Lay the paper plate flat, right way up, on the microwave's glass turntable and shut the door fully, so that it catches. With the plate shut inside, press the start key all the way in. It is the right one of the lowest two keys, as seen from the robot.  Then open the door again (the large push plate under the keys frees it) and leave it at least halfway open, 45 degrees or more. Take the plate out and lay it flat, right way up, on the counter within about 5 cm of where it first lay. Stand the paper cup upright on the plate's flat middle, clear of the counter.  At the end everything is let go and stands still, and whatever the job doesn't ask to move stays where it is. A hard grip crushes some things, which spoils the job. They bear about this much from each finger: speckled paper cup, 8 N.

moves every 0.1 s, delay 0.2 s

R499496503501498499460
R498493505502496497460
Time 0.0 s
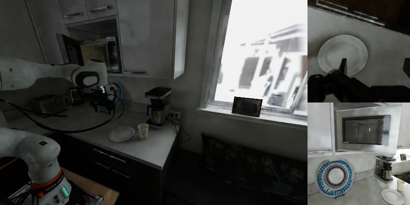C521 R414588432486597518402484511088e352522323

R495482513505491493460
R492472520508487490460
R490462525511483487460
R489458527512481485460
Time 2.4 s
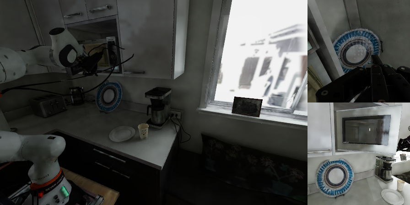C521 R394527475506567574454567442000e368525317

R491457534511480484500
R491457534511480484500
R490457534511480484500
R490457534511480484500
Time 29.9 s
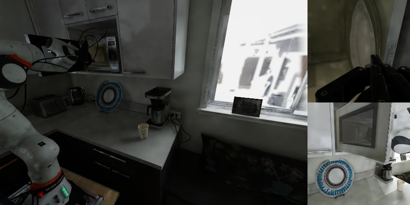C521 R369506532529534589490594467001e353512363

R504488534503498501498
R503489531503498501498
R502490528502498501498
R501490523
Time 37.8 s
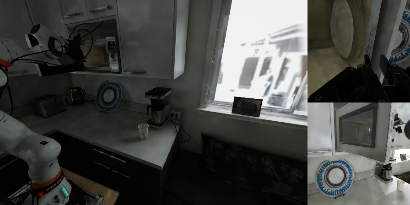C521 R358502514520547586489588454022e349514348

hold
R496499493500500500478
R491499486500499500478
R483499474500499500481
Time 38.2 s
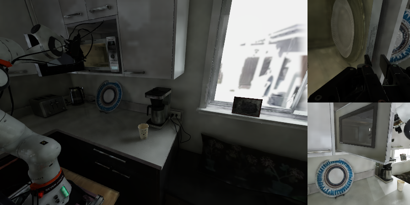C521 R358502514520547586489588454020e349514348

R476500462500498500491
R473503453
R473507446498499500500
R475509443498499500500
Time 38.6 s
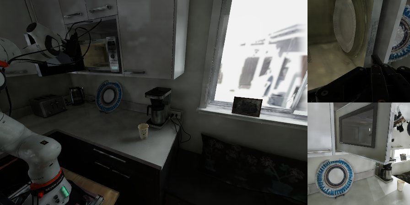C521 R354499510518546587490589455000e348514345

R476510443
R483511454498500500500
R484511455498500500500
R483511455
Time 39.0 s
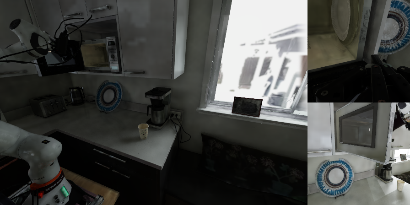C521 R345498498516545588492589455000e346518334

R480511452498499501500
R484511458
R483510456
R482511455498500502500
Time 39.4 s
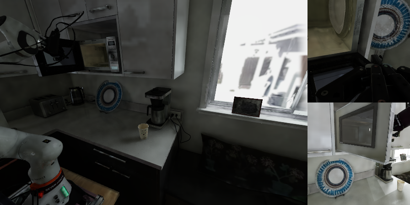C521 R339498487514546588494589455000e346522326

R479510452
R483510459
R483510458499501502500
R482511457
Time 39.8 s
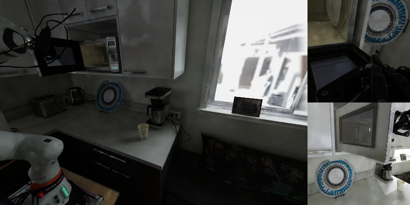C521 R332497477512546588495589454000e346526318

R479511454499501502500
R484511462
R481510464
R477511466499501502500
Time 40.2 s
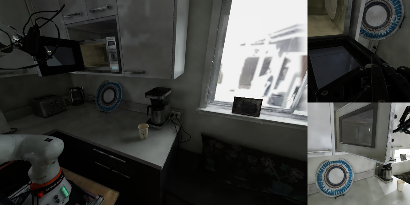C521 R325497466511546588497589454000e347530311

R473510468
R467510473499502502500
R463508478499502503500
R463506483499503503500
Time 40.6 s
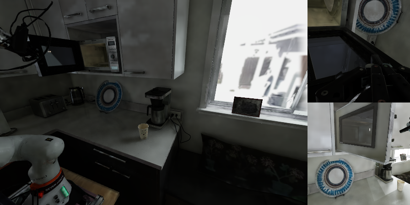C521 R317498458509546588498589454000e347534307

R461505491498503502500
R460504498498504502500
R459502505498504502500
R471501508499504502500
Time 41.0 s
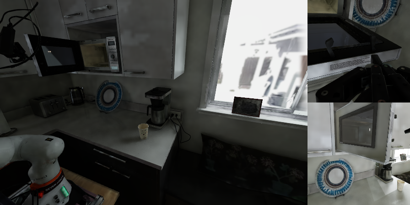C521 R303499453507546589498589454000e345535306

R476500518499506502500
R478500526499507503500
R483500524499507503500
R495499532499508502500
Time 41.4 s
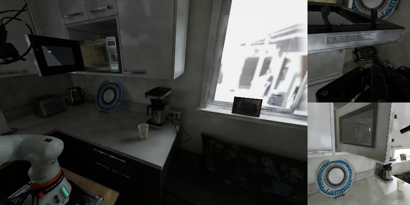C521 R292500455508546589498589454000e340533310

R506498538499509502500
R512497540500509502500
R519497537501509501500
R523496532503509501500
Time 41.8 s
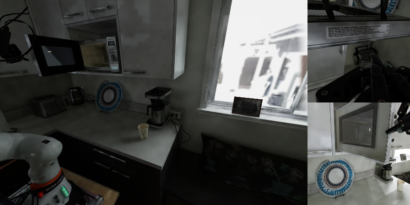C521 R290500464511547587495588453000e335530317

R527496518504509500500
R529496506505508500500
R537496496505509500500
R546497491505509500500
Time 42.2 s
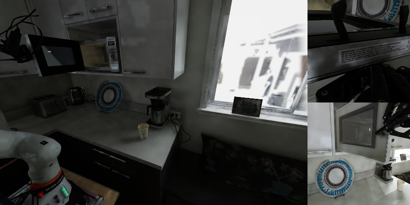C521 R296500474516548586493588453000e333527323

R554500489504509500500
R557502489504509499500
R552504489503507499500
R552506491502507498500
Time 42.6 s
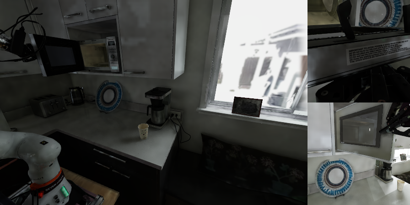C521 R307499474521546586489589455000e333528321

R553507493502506498500
R555508495502506498500
R544507495502505498500
R544508496502505499500
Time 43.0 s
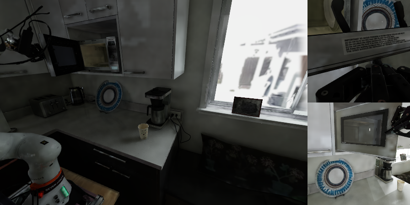C521 R321499473525546585486589456000e335529318

R545508498502504499500
R550508499502505498500
R541508498501504498500
R542509501501504498500
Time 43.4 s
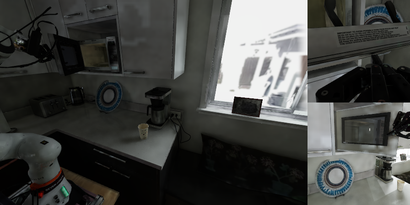C521 R333500474528545585484589458000e336530317

R543508504501504498500
R548508507501504498500
R540507506501504498500
R541508510501504499500
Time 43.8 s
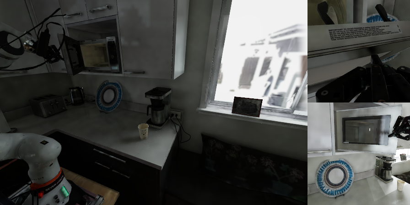C521 R344501476531545584483589458000e337529317

R543508513501504498500
R547508516501504498500
R540507513501504498500
R539508516500504498500
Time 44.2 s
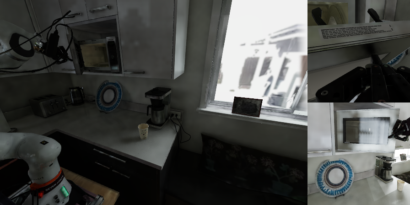C521 R355503479533545583482589459000e338527319

R539508519500504498500
R543508522501504498500
R536507518501504498500
R536507521500503499500
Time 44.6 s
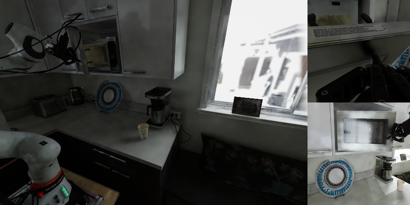C521 R366505484535545582481589459000e339524323

R535506524500503499500
R538505527500503498500
R539504532500503498500
R539504535500503498500
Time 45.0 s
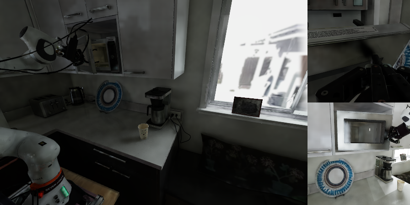C521 R376507491537545581480589460000e341521330

R536503535
R534503536
R533502538500502499500
R525500529
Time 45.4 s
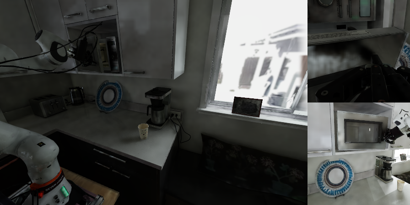C521 R387509500539545580480589460000e343517339

R522499527
R520498526
R518497524
R517497524
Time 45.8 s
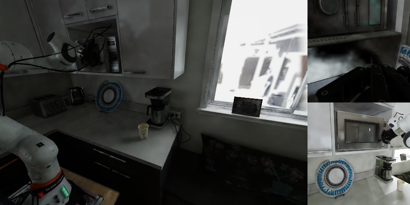C521 R394510509540545580479589460000e347514348

R514498522
R512498520
R511498520
R512498521
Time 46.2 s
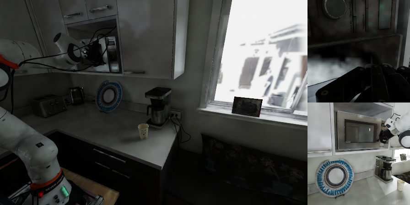C521 R398510515540545580479589460000e350513353

R511498520
R511498520
R509498518
R510498520
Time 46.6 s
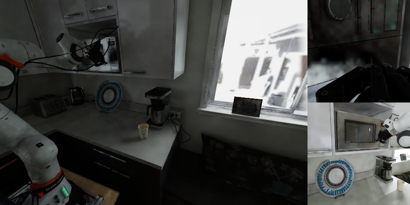C521 R400510517540545580479589460000e352512356

R510498520
R510498522
R511498524
R511498524
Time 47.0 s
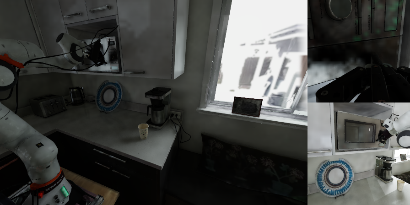C521 R400510518540546579479589459000e352512356

R511498524
R511498524
R511498524
R511498524
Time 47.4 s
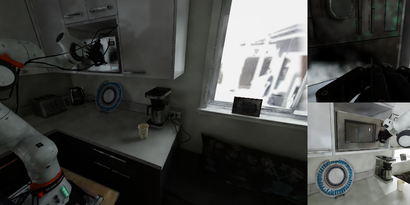C521 R400510518541546579480589459000e351512356

R511498524
R511498524
R511498524
R509499516
R507499508
R506499493503500499500
R505499478504500498500
R504499472505500498500
R513502465509499496500
R518505462513497494500
R525508464515496493500
R526512468515496493500
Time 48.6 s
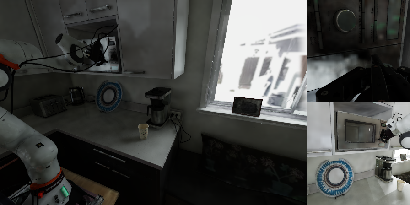C521 R404507513542539582483592466000e351513353

R522512473513496494500
R510511480509497496500
R506509486506497497500
R503507491504497497500
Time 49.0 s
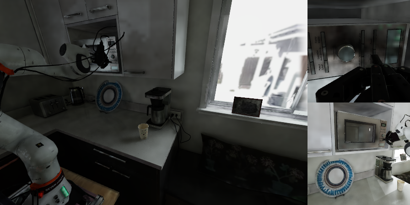C521 R414508506541522588490598480000e350513348

R504506493504497497500
R504506495503497498500
R503507497503497498500
R499507499502498499500
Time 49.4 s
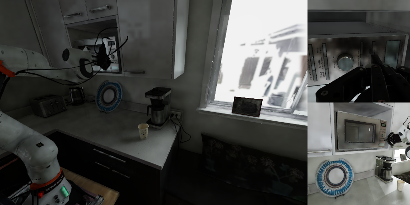C521 R418508504541516590493599486000e352513348

R498507501
R499507502
R501506503
R500505502
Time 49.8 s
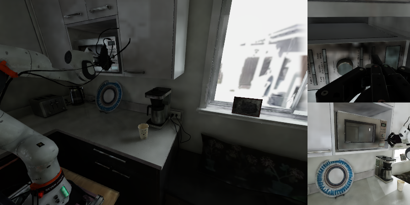C521 R420508504540513591494599488000e353513348

R498503502
R496502501
R495501501
R495501501
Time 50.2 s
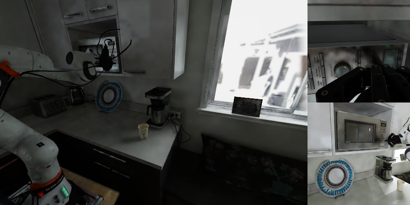C521 R422509505541513590494599488000e354513349

R495501501
R496501501
R497502500
R498502500
R499502500
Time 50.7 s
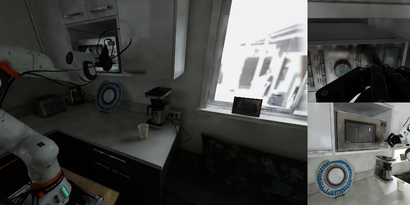C521 R421509505540513591495599488000e354513349

hold
hold
hold
hold
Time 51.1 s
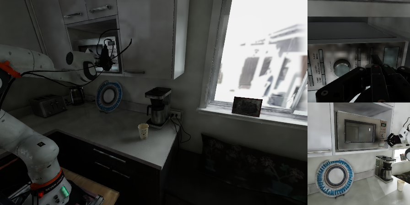C521 R420510505539513591495599488000e355513349

hold
R500501501
R501500503
R501500505
